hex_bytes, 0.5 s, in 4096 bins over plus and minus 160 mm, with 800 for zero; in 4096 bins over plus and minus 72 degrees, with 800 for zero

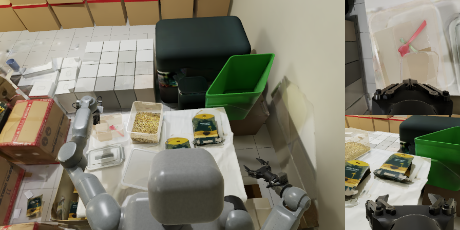R 411 1129 403, -35 57 74, 90 -2 43, 89. L -531 1213 717, -9 98 16, -2 16 -99, 3. Camera 1346, -2 84 54, 100 2 0

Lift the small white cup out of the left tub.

8008008008008008000007D57AF5F1800800800FFF
